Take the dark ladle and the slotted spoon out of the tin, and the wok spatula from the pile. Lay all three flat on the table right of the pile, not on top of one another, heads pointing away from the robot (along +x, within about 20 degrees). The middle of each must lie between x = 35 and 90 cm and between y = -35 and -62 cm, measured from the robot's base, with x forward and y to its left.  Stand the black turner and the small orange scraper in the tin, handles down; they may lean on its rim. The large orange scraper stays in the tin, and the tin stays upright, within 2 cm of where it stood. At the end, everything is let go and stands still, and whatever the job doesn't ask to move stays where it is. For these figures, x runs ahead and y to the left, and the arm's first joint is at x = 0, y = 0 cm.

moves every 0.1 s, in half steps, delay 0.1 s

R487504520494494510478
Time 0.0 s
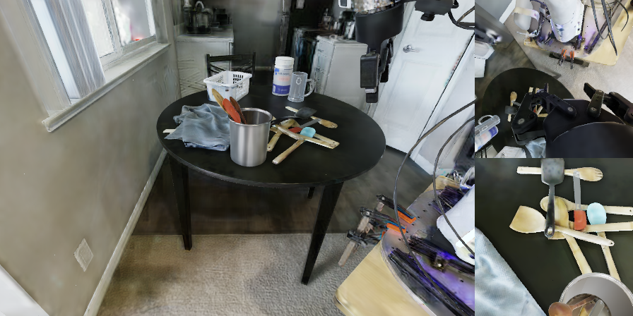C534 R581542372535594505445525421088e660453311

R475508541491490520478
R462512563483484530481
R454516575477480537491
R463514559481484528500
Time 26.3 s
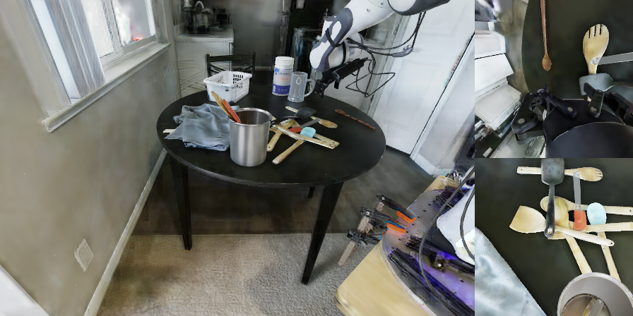C534 R611589518524591534418538457088e604482389

R445472457504478512500
R443470455504476512500
R441468455506476512500
R435466452506474512500
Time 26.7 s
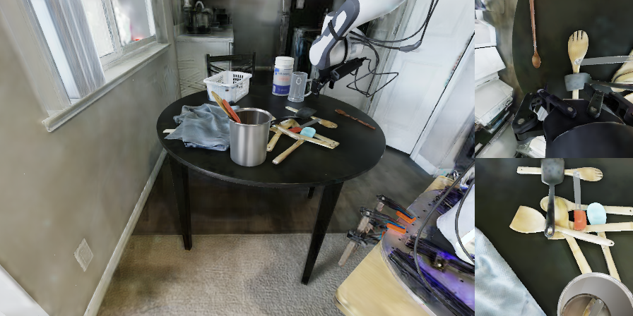C534 R603586511517592535420534451088e606476384

R447468463506478510500
R445466461506478512500
R443464461506478512500
R437464456506476514500
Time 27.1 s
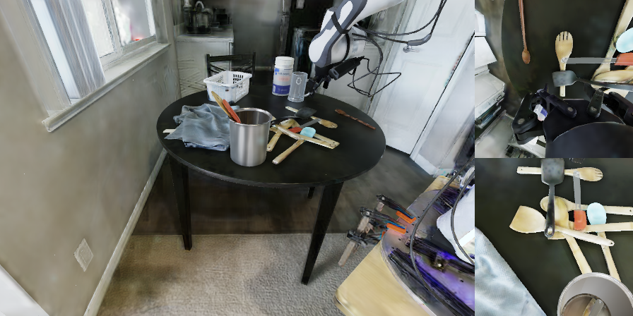C534 R593584503509593536423530444088e608470378

R449466467506480512500
R447464465506478512500
R445464463508478512500
R439462460508476512500
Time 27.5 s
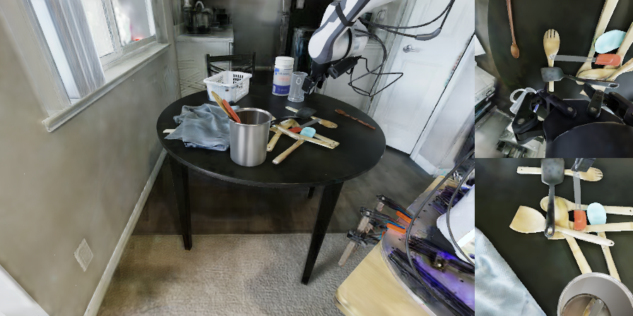C534 R583581495500593536427525436088e611465373

R451466469508480512500
R449464467508480512500
R447462467508480512500
R439460462508478514500
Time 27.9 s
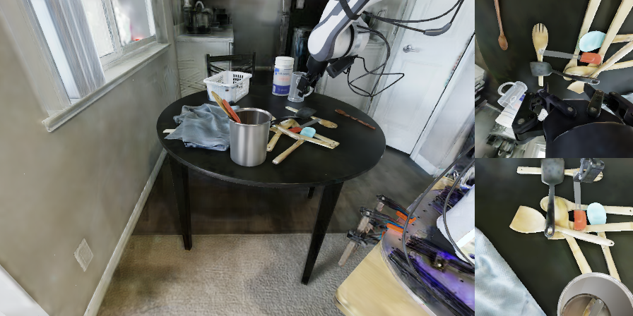C534 R574578486493593536433522429088e615461369

R451466473506482512500
R449464471506482514500
R449464471508482514500
R441462467508480516500
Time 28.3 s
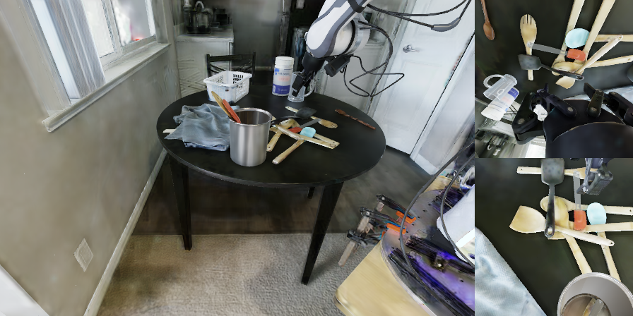C534 R565575479486593535438519424088e617459366

R455466477508484514500
R453466477506484514500
R451464475508484514500
R443462471508482516500
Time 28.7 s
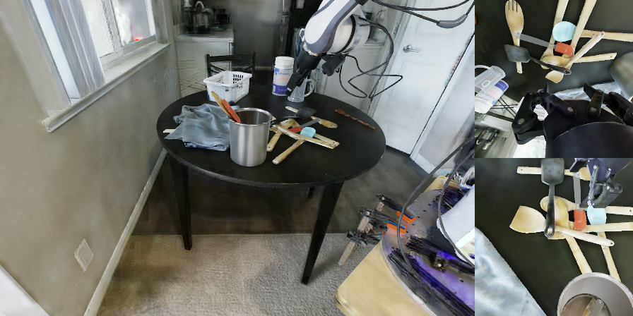C534 R556572471478592533445516418088e619456362

R456466481508486514500
R453466479508486514500
R451464479508484514500
R443462473508482516500
